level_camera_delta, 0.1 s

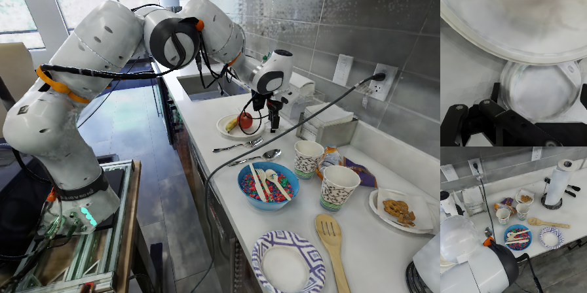R 226 496 887, 2 98 20, 4 -21 98, 88. Camera 506, -2 56 83, 100 3 0

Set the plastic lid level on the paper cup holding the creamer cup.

R495505502495500501501
